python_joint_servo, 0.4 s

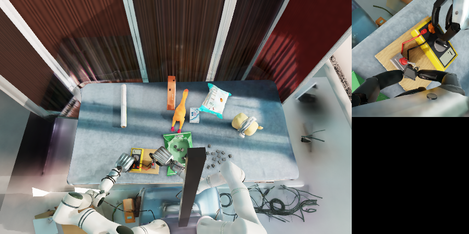R joints 73 -112 10 -78 -51 58 -30, 383 140 108, -1 51 -86, 68 63 37, 21, tips 4 97 111, -8 118 141, -16 79 91, -33 80 78, -49 78 65. L joints -32 -78 5 -78 89 53 7, 376 281 40, -3 -27 -96, 92 -39 9, 0, tips -14 100 106, 5 105 143, 11 79 90, 26 80 78, 42 87 67. Camera 51 23 1303, 45 -2 -89, -5 -100 -1
right.servo_j([1.279, -1.963, 0.169, -1.361, -0.882, 1.005, -0.526])
right.gripper.move(0.021)
right.move_thumb(0.004, 0.097, 0.111)
right.move_index(-0.008, 0.118, 0.141)
right.move_middle(-0.016, 0.079, 0.091)
right.move_ring(-0.033, 0.080, 0.078)
right.move_little(-0.049, 0.078, 0.065)
left.servo_j([-0.551, -1.361, 0.094, -1.368, 1.552, 0.922, 0.119])
left.gripper.move(0.000)
left.move_thumb(-0.014, 0.100, 0.106)
left.move_index(0.005, 0.105, 0.143)
left.move_middle(0.011, 0.079, 0.090)
left.move_ring(0.026, 0.080, 0.078)
left.move_little(0.042, 0.087, 0.067)

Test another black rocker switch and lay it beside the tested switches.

right.servo_j([1.282, -1.939, 0.177, -1.367, -0.875, 0.952, -0.476])
right.gripper.move(0.000)
left.move_index(0.005, 0.104, 0.142)
